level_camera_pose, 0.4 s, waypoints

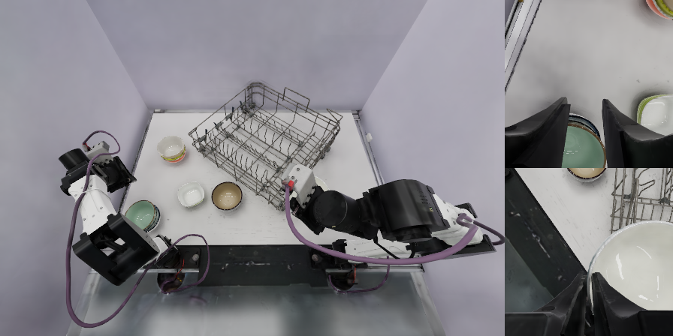R 107 500 175, -57 69 46, 57 -8 82, 4. L -455 690 359, -10 79 61, 88 -22 42, 30. Camera 853, 0 86 51, 100 0 0
R527625294443569546557492582004 L386673340490579561588478542030

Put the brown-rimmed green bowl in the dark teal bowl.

R527625294443569546557492582000 L386679304493580560582471549030
